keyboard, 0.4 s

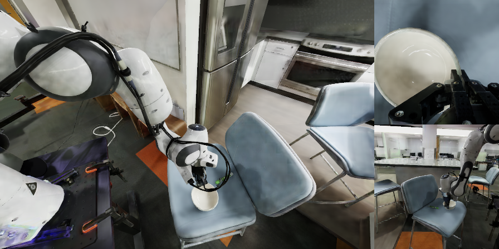R 50 713 272, 4 96 -29, -44 27 85, 7. Camera 773, -1 71 71, 100 1 0

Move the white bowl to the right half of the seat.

> f2 s1 x6
